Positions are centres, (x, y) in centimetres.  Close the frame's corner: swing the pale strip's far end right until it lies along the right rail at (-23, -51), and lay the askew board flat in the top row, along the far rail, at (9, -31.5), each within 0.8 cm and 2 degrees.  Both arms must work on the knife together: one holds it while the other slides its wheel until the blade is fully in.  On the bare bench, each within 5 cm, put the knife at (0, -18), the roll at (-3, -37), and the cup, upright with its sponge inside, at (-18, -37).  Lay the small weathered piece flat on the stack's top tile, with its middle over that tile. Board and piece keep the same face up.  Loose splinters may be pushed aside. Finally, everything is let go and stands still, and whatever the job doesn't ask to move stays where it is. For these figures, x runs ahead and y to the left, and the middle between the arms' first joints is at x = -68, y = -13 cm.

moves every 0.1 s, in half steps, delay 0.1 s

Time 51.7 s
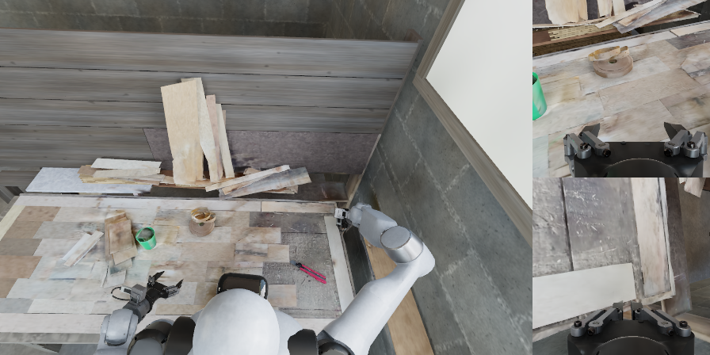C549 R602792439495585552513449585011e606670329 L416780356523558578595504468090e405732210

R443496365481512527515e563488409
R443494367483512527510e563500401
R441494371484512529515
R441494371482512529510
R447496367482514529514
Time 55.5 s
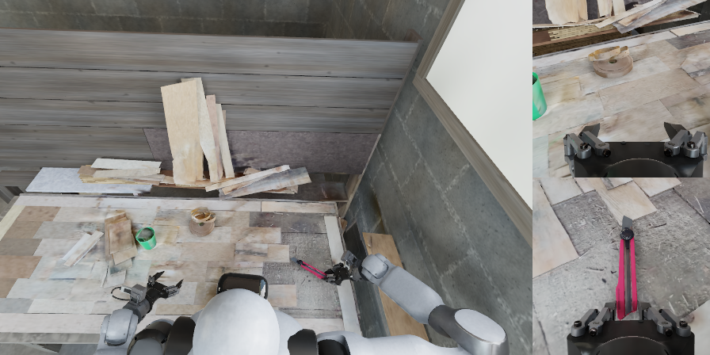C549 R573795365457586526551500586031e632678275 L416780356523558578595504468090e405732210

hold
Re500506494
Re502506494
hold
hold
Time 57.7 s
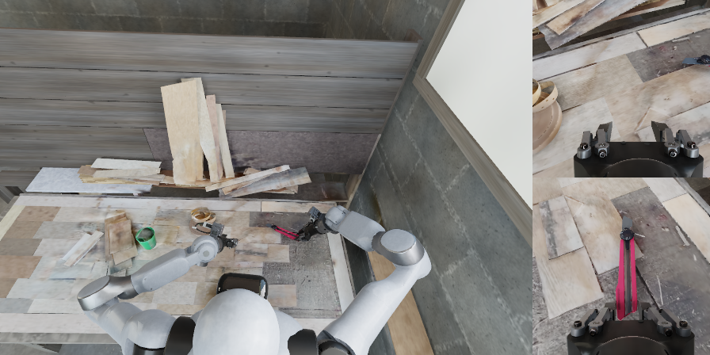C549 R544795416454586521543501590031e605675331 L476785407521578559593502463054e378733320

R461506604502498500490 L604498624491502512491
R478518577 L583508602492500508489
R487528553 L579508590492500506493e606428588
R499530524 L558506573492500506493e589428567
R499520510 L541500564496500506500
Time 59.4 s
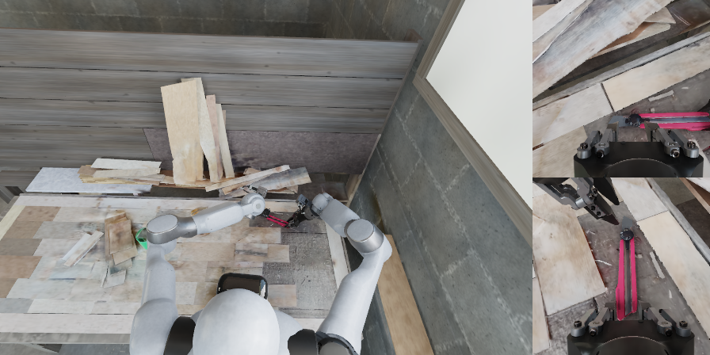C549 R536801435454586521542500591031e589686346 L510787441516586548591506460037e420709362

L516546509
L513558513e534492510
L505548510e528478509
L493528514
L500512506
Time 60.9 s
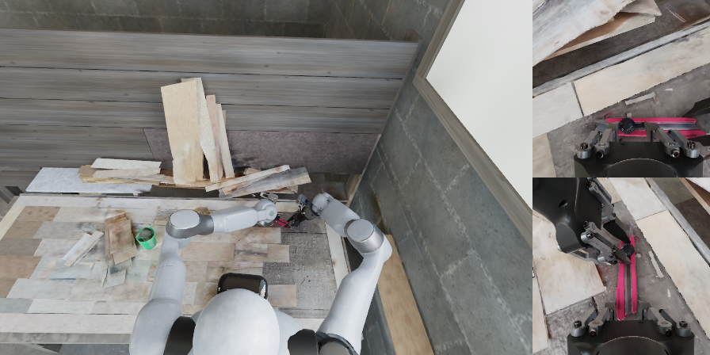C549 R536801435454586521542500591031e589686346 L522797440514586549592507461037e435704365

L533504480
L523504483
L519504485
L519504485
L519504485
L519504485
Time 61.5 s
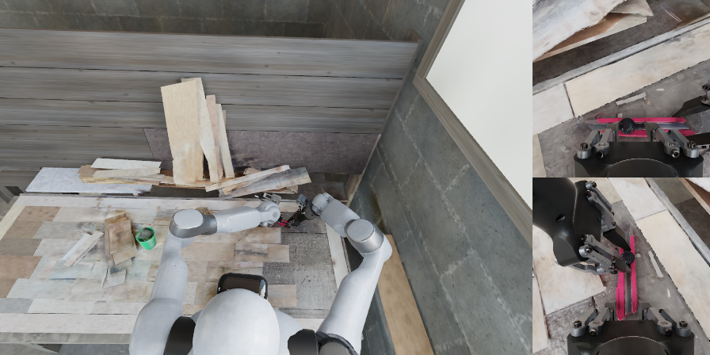C549 R536801435454586522542500591031e589686346 L525797439514586549592507461037e437703365

L513502487
L513502487
L513504487
L513504487
L513502487
L513502487
L513504487
L513504487
L513502487
L513502487
L505496490
L496488496
L491462487
L487434479
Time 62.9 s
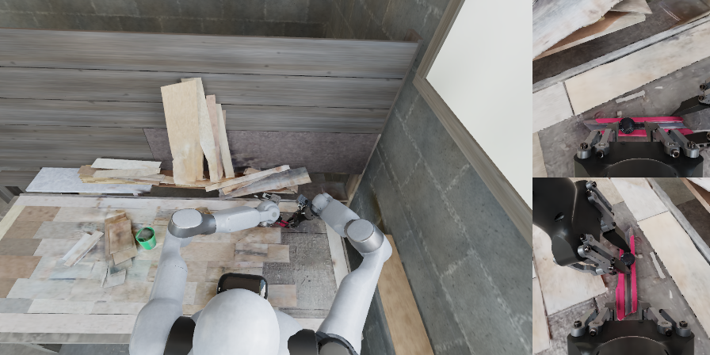C549 R535801435454586521542500591031e589686346 L524796438515587548592506460037e434702365

R506500502500500498522 L449434475504508500500
R508500504500500498522 L411448471506514502500
R508500504500500498517 L376470467506518502505e368450467
R508502502500500498505 L370482463506522500505e362452453
R508490498 L354490464504520502509
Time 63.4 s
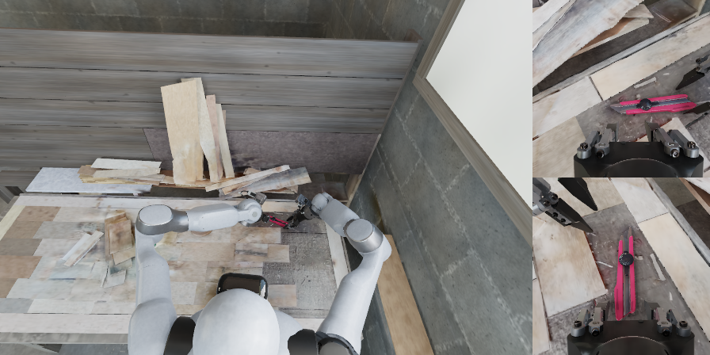C549 R535801435454586521541500591051e589686346 L506784430522585549586506450039e411692360

R510476497 L358490463504522504506
R518446493502502500500 L360488465506522502508
R525426485 L358490463504520502506
R545434452504514504500 L356490464504520502508
R558450421506526506500 L358488467506520502506e411476395
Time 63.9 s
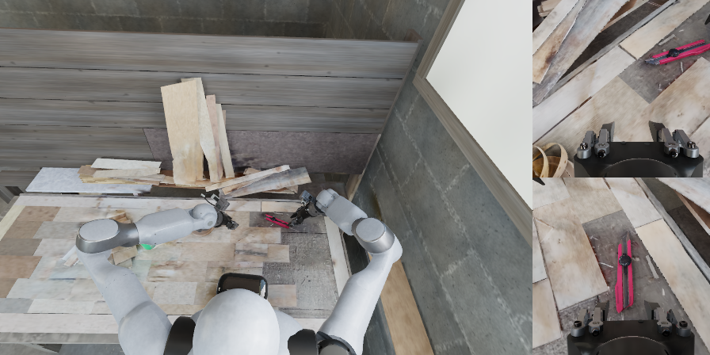C549 R540790433455586524545498590051e596679339 L470781421531583546573510433050e380685340

R566474385506532508500 L355490468506518502508e422484392
R559478377507534510500 L357490469506518500506
R561484371505534510500 L371492473504516500507
R559482375507534510500e589534320 L381498480504512502505
R561480377507536510500e574556304 L418518496504508500505
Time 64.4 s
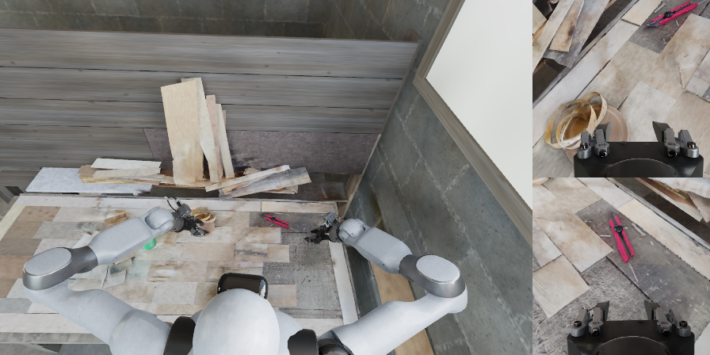C549 R562783407461581545571496570051e623675303 L436779412540581543558514420061e362683315

R560480379507536510500 L446544505502504500500
R556478387509536511500 L474544507
R556478391511536511500 L486532505
R547478406509530511500 L494514506
R542476424509528511500 L492506504
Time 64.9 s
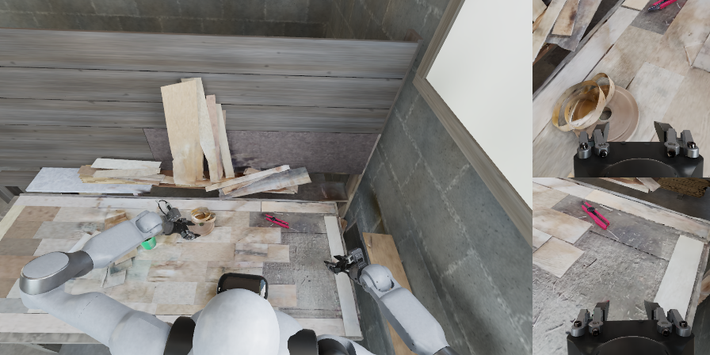C549 R581780377474575561591497542051e629699249 L428786413542581542555514418064e361685313

R537482442508522506500e450522391 L494502504
R529488449504516504500e462486424 L494502504
R520492465502510500500 L496502502
R513496477502508502500
R504496492e495480488
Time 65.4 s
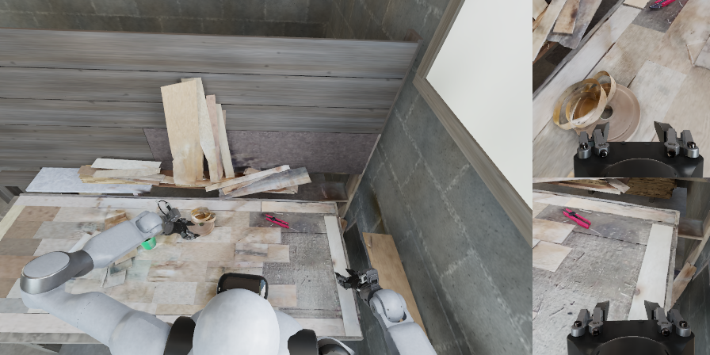C549 R590777364482571568597500526051e618707224 L428786413541581542556515418064e361685313

Re504478500
hold
hold
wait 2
L504508504
L507518510
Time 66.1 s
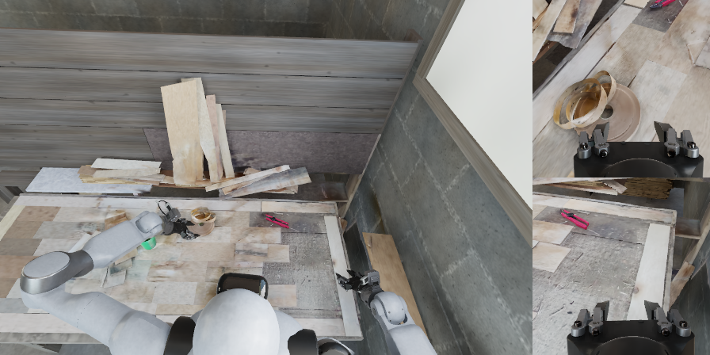C549 R590776363482570569597500525051e618705223 L428787413541581543556515418064e362685314

L515534521
L521548527
L521548525
L517542523
L511526519
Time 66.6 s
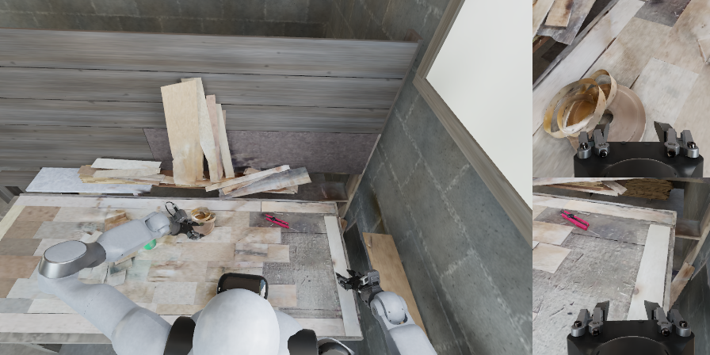C549 R590776363482570569597500525051e618705223 L432796419541581543556515418064e366686323

L507516512e507516512
L504506506e500512502
hold
L502500500500500500471
L502500500500500500471
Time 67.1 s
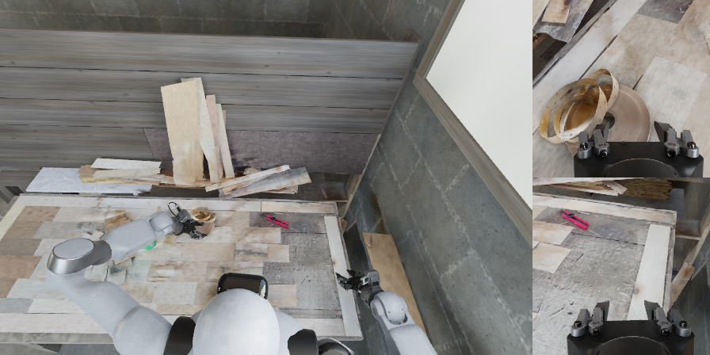C549 R590776363482570569597500525051e618705223 L433799421541580543556515418060e368688326

L500502498500500500480
L498504496500500500485
L500504496500500500485
L500504496498500502485
L500494496
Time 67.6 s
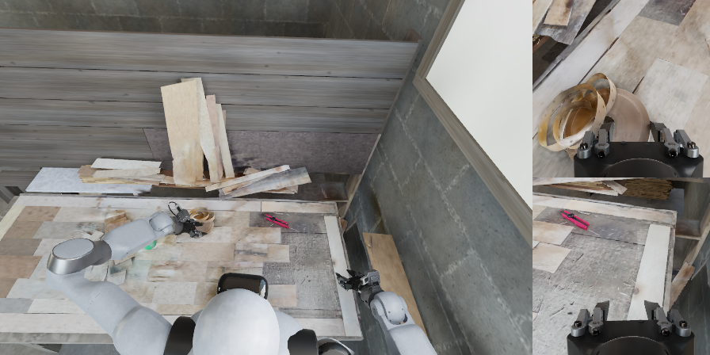C549 R590776363482570569597500525051e618705223 L433799421541580543556515419052e368688326

L500486496
L500470498
L502454506
L505454512
L507464512506500496490
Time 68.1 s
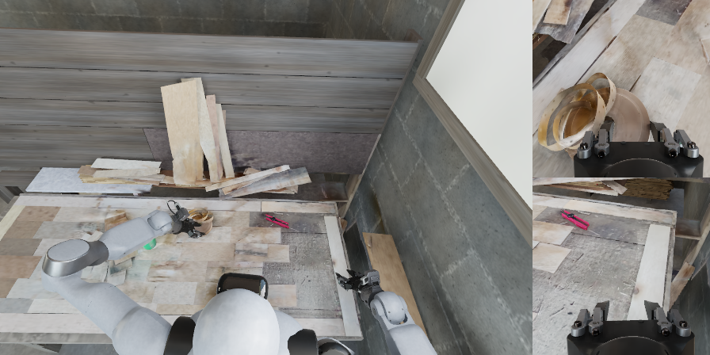C549 R590776363482570569597500525051e618705223 L432795419540582541556514418051e367687324

L507476510
L505482512
L505482514
L505482514
L505484514
L505484512
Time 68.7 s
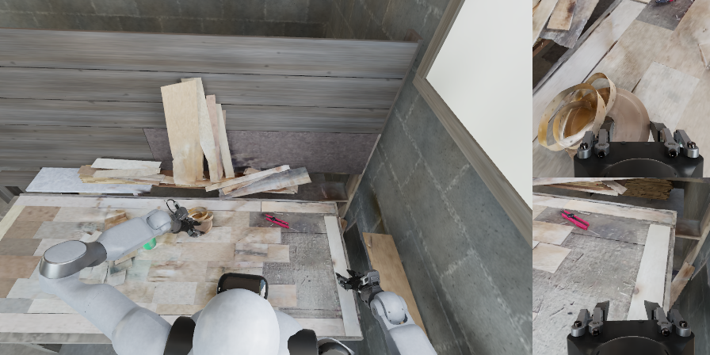C549 R590776363482570569597500525051e618705223 L433793419541581542556514418051e366686323

L504488508
L502494506
L502496504
L500498502
hold
L514500501
L526500499
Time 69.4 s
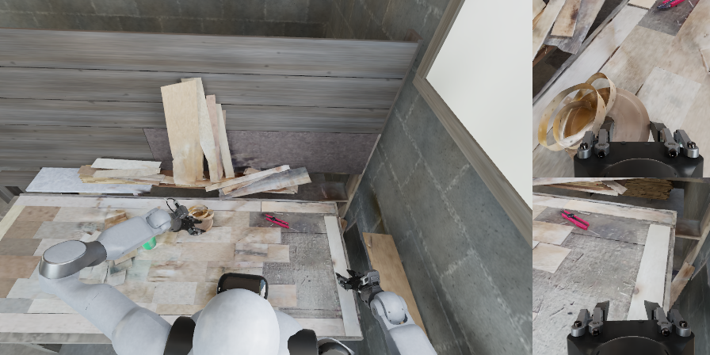C549 R590776363482570569597500525051e618705223 L433791421541580543556515419051e366686323

L564500493
L591502491498504500490
L625500486498506500490
L637500487
L649500482e547530561
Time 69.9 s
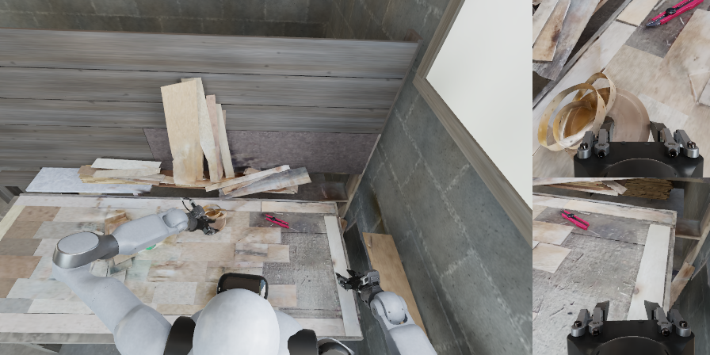C549 R590776363482570569597500525051e618705223 L453791421540580544556516419051e373687332

L647500484e555534561
L647500484498506498490
L647500486498506500490
L643502489
L643500489
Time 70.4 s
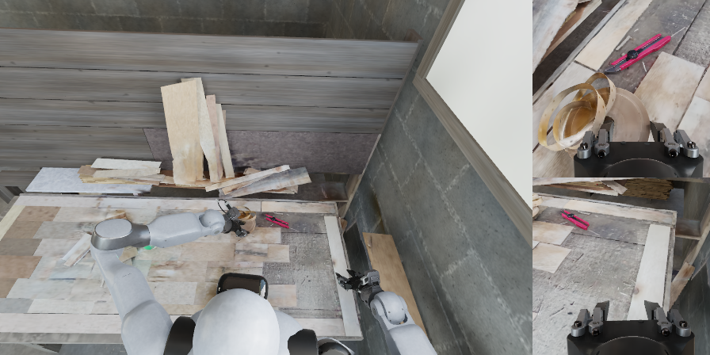C549 R590776363482570569597500525051e618705223 L491790418541581542554515418051e389693349

L641500489500504500490
L641500491
L639500493
L639500493
L639502493500502500490e623504530
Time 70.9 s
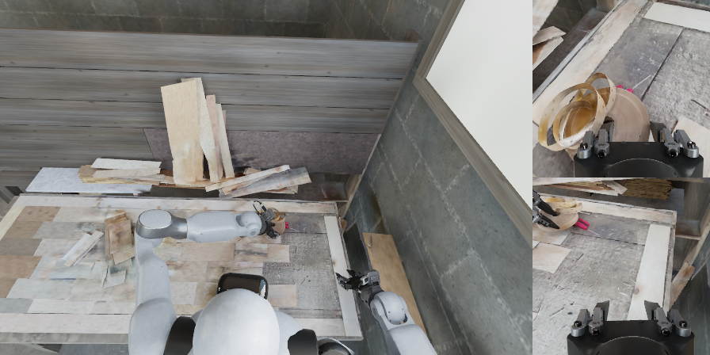C549 R590776363482570569597500525051e618705223 L528790416542581542553515417051e416698362

L638502495e627500523
L628500499502502500490
L622500500
L600512499
L582518500500502500490
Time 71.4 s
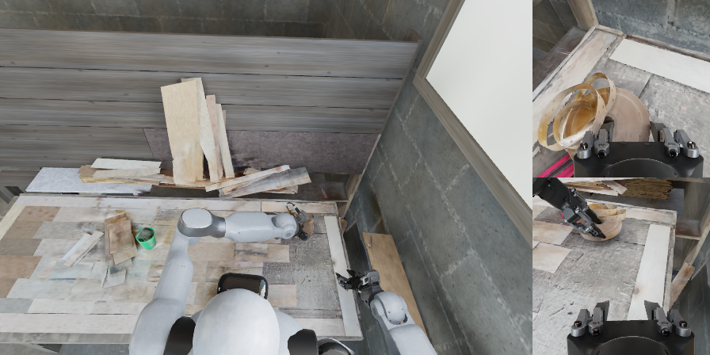C549 R590776363482570569597500525051e618705223 L562789414543580541552515416051e445702365

L538536502e525598477
L514552495494496498490
L500542496
L502530494
L502514498
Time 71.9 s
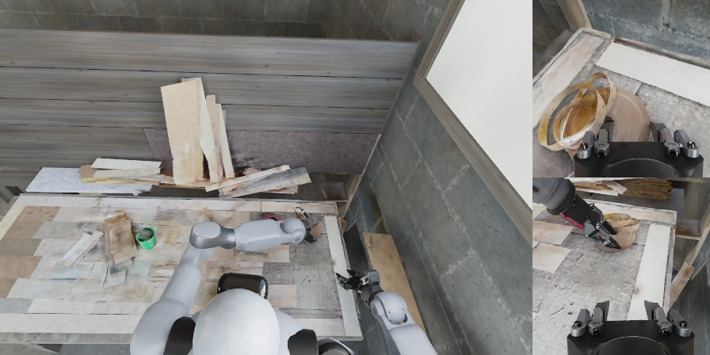C549 R590776363482570569597500525051e618705223 L570797415544579541551516415051e453717362

L500510498
L500508496496500504514
L500508496496500504512
L500506498498500504509
hold
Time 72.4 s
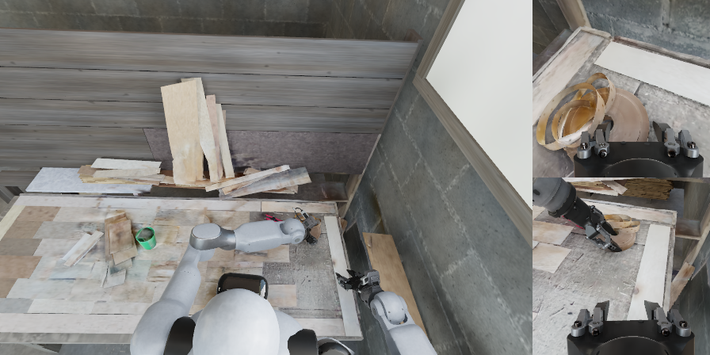C549 R590776363482570569597500525051e618705223 L570798414545579541551515415061e453719361

hold
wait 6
L494488496500500500500
L490476491
L479446485e469444518
L469426476e457426522
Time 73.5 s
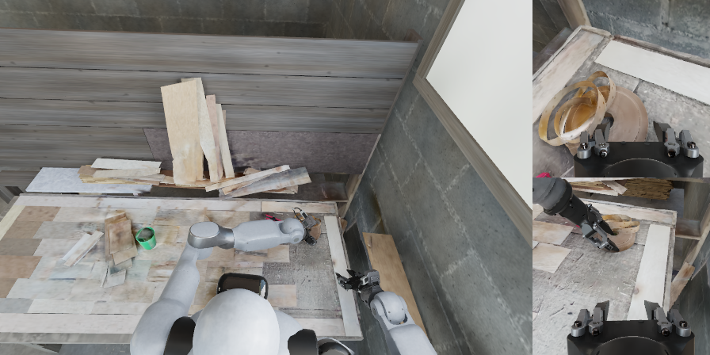C549 R590776363482570569597500525051e618705223 L568795412544580540552514415062e450716362

L457432484504500498515
L451454483502498498515
L437476485502494496521
L431482486502492496514e430468500
L403492481500488494511e408466493
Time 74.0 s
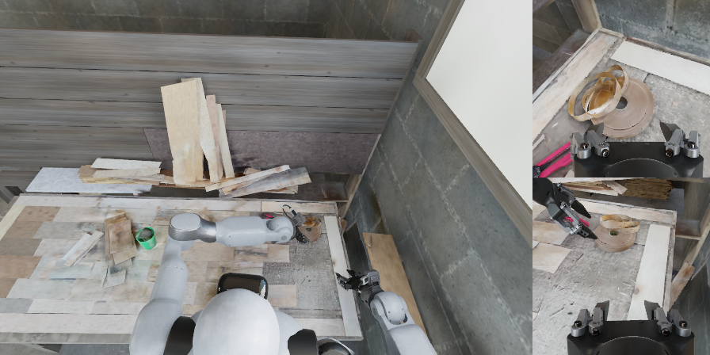C549 R590776363482570569597500525051e618705223 L554784409544579543555514418082e433707364

L377490484506486496505
L361498479504484496500
L367498471502486494500
L363498475502486494500
L363498475502484494500e381484436
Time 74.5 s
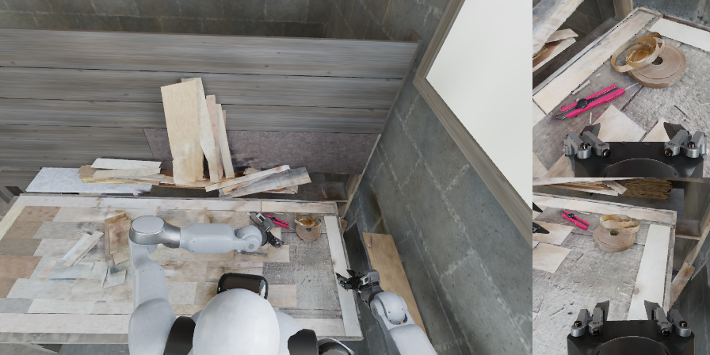C549 R590776363482570569597500525051e618705223 L520783406540575552567514427089e404703356

L363498475504484494500e384484426
L363496477504484494500
L363498477502484494500
L363498477502484494500
L361498477502484494500
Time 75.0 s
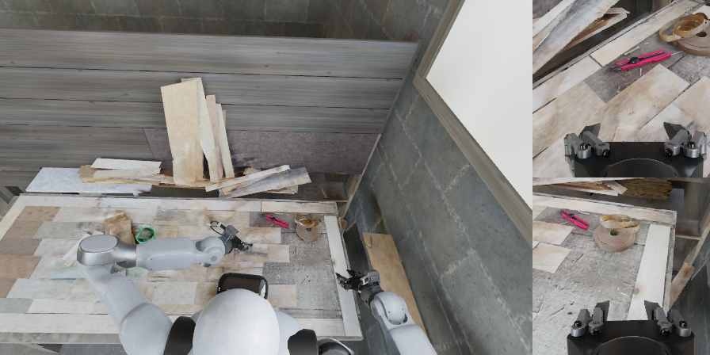C549 R590776363482570569597500525051e618705223 L484783401535571560578512439089e376699334

L361498479502484494500e419494366
L361498481502482494500e433494362
L361498483504482494500
L363496483504482492500
L359498483502482494500
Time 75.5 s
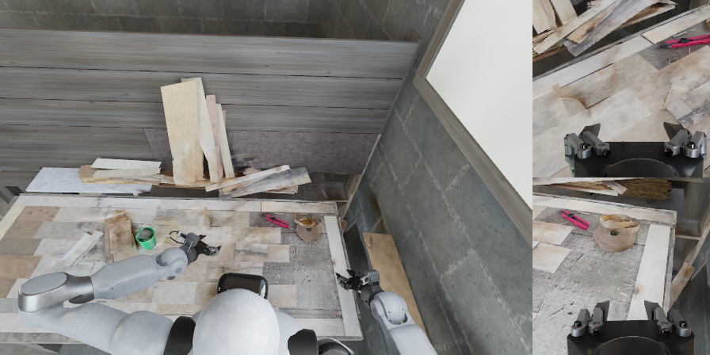C549 R590776363482570569597500525051e618705223 L447783397530568567587509452089e358695301

L357498482504482496500
L353498486504480496500
L353502484502480494500
L353500486504480494500
L349500486504480496500e509452446
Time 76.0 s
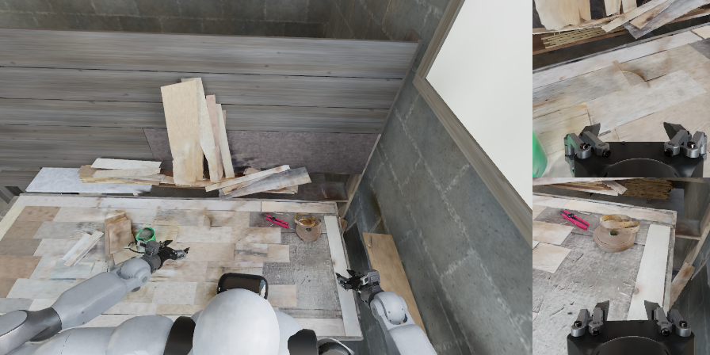C549 R590776363482570569597500525051e618705223 L412782392523564573594505467089e354686275

L351500486502482496500e510450464
L363500487502484498500
L372498489504484498500
L400498491502488498500
L418500492502490500500
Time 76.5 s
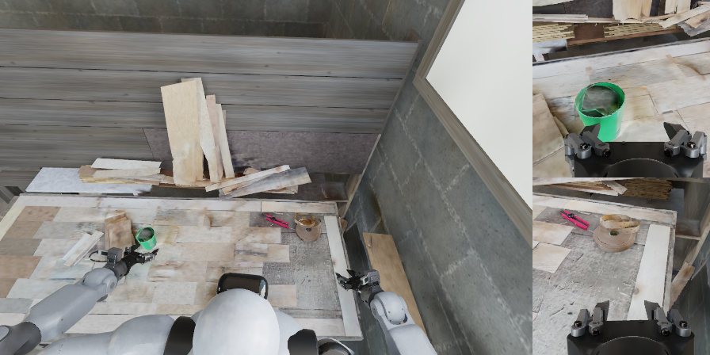C549 R590776363482570569597500525051e618705223 L379782388515561578598501481089e356678265

L448498497502492500500
L464500496e502490504
L486498499e500490506
L492498502
L500496504
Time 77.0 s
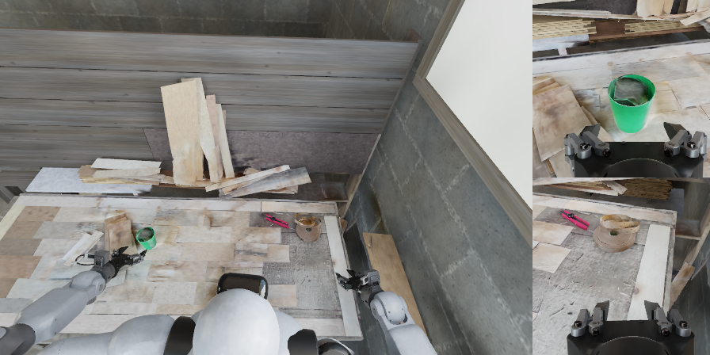C549 R590776363482570569597500525051e618705223 L368783387511561578599501485089e357676264

L500496504
L502496504
L502496504
L502498504
L502498502
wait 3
L502494506
L505486514
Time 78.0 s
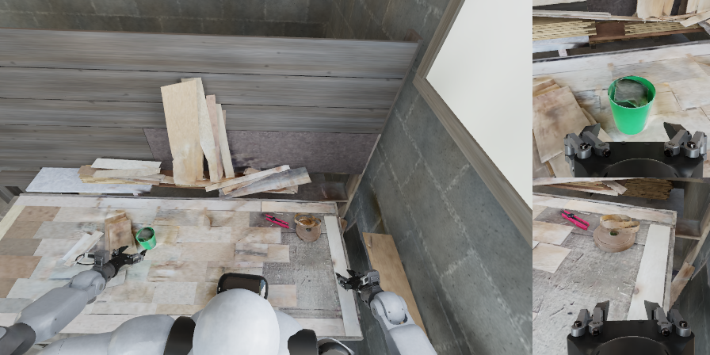C549 R590776363482570569597500525051e618705223 L368782388511561579599501485089e357676265

L508502530
L512520543
L509534549
L505540550
L506538544
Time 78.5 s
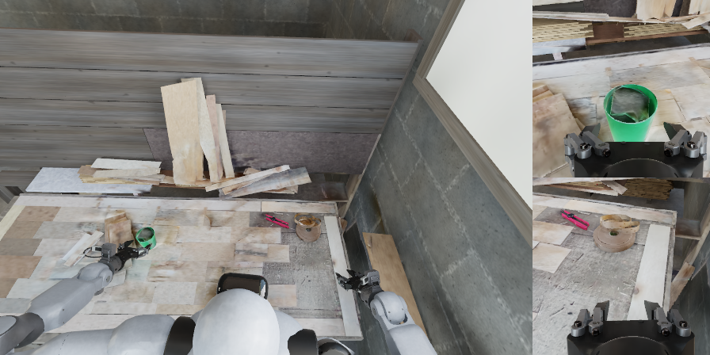C549 R590776363482570569597500525051e618705223 L371786397511560579599501485089e355681272

L504532538
L499522528
L499516518
L496508508
L498504502
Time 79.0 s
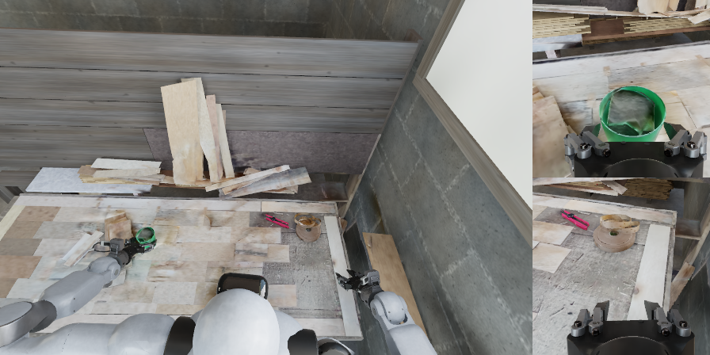C549 R590776363482570569597500525051e618705223 L372791405511561579599501485089e354686280

L498502500500500500469
L500502500500500498469
L500502500500500498479
L500502498500500500485
L500502498500500500485
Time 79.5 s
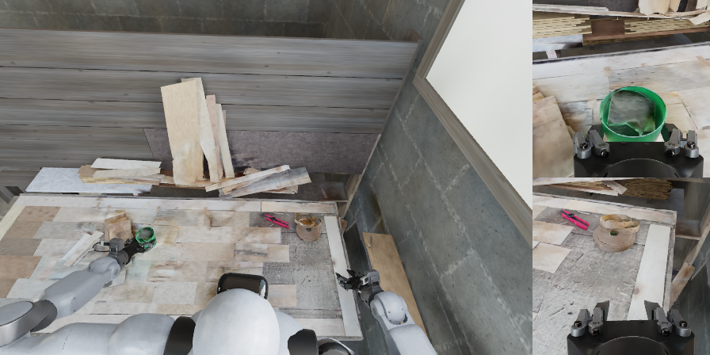C549 R590776363482570569597500525051e618705223 L372792405511560579599501485075e354686280

L500502498500500500485
L500486498
L500470498
L500460502
L502460506
L502474504
L502486504
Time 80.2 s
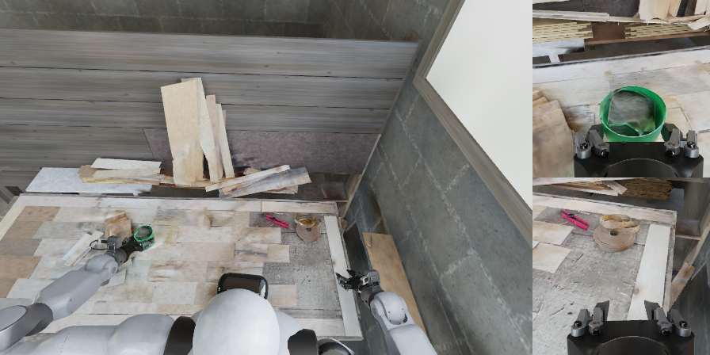C549 R590776363482570569597500525051e618705223 L372786404511561579599501485075e354685277

L502492504
L502494504
L500494504
L500494502
L500496502
hold
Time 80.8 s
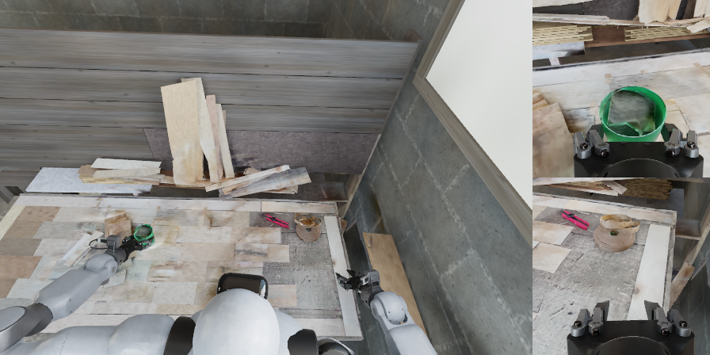C549 R590776363482570569597500525051e618705223 L372785404511560579599501485075e354684277

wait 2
L514498499
L526498499500502500490
L560496495500508500490
L585494492498510500490
L621492490498512498490
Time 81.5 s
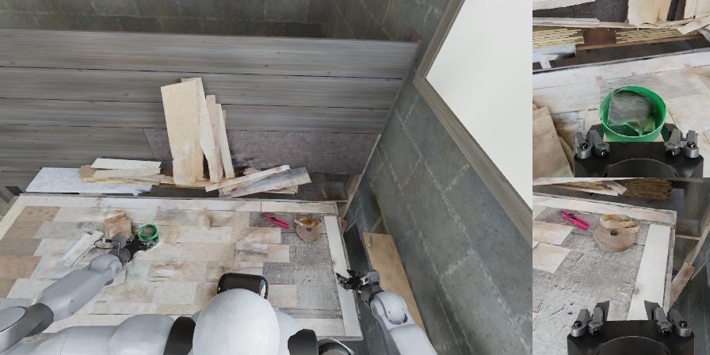C549 R590776363482570569597500525051e618705223 L380784404513560579598501482075e354685277

L639490491500514500490
L653490488500518498490
L651488488500518498490
L647490488500516500490
L651488488500516498490
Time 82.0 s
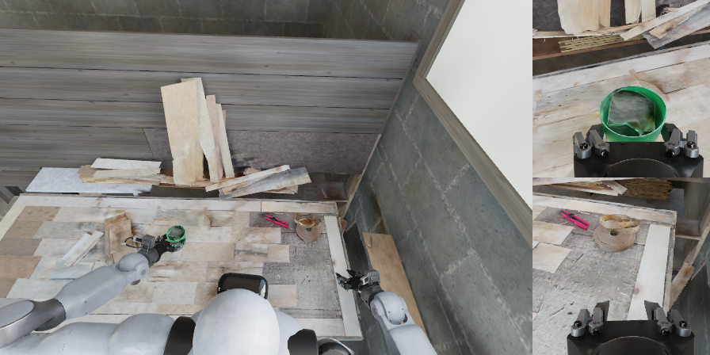C549 R590776363482570569597500525051e618705223 L413782402523561576595502470075e354688283

L651488486500516498490
L647488486500516498490
L649488486498516498490
L647488486498516500490e521572567
L649486486500518500490e529584568
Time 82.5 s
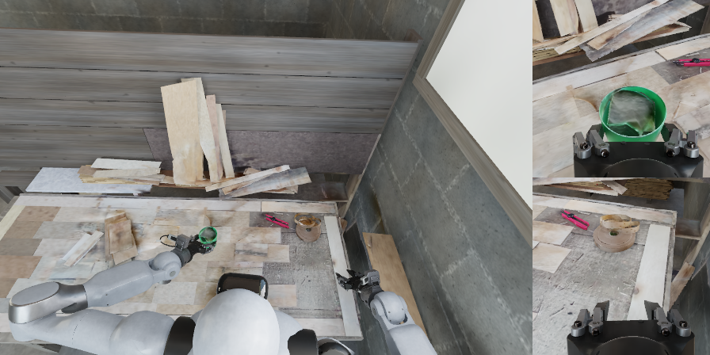C549 R590776363482570569597500525051e618705223 L450779399533561572591501458075e357698299

L647490486500516496490
L645490486500516498490
L643492485500514500490
L645486488500514498490
L643490487500516498490e584576576
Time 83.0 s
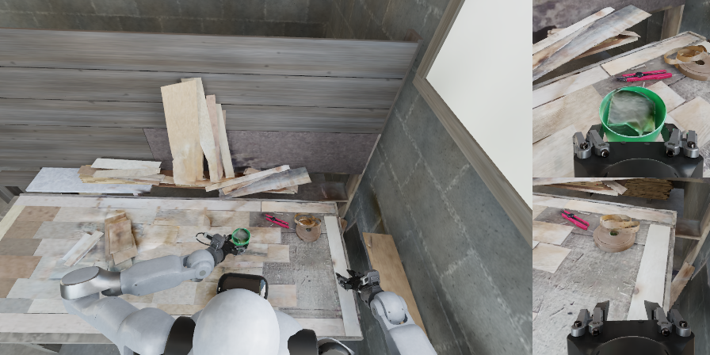C549 R590776363482570569597500525051e618705223 L487777396543561567584501446075e370718320

L639492491500516500490e592570573
L639492491498514500490
L639490491500514500490
L639492491500514500490
L639498489500514502490
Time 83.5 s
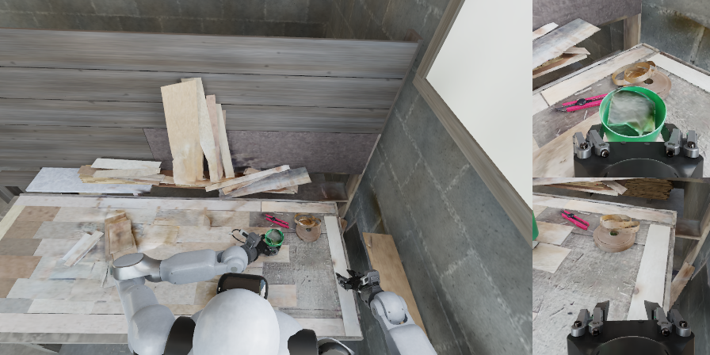C549 R590776363482570569597500525051e618705223 L524773393552560561576500435075e395733339

L639496491500514502490e615498564
L631516491500514500490e609490554
L622532496502512502490
L590564495498510504490
L564576497498506502490
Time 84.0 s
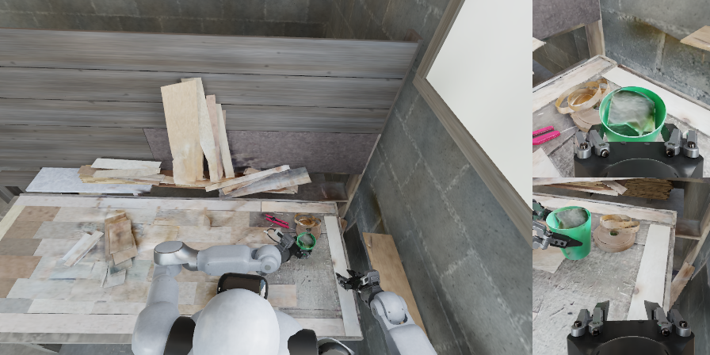C549 R590776363482570569597500525051e618705223 L558776390560560554567500425075e422735352

L526578503e530502506
L512568495e516496505
L500544500
L500530500
L500516498
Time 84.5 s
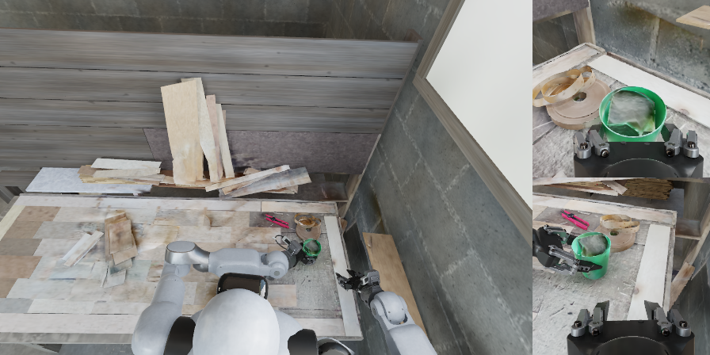C549 R590776363482570569597500525051e618705223 L564790390560560553566500425075e429736353

L500510496
L498510496500502500517
L498510496500502502517
L496510498500500502513
L498504498
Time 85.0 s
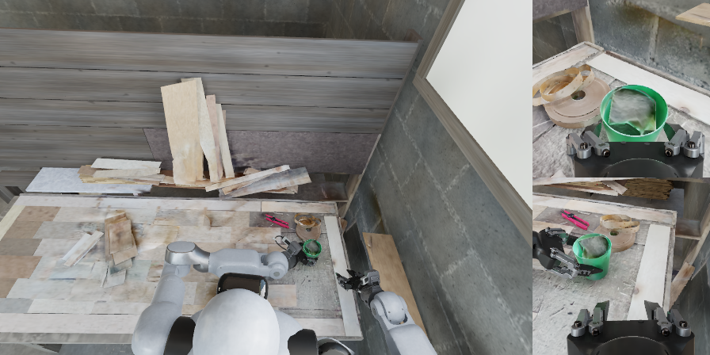C549 R590776363482570569597500525051e618705223 L564791390560560552565501424087e429736353

hold
hold
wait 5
L492492494
L483482485
L466464470
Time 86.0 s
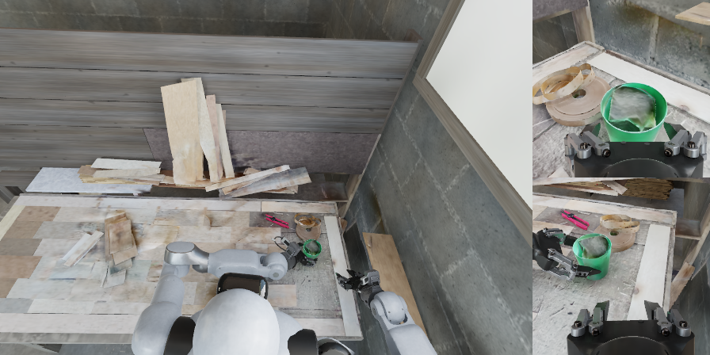C549 R590776363482570569597500525051e618705223 L563791389560560553565501424089e427736353

L452446459
L448438457e444466505
L450438457500504500500e446458507
L453452478498510504494
L454466496496514506494
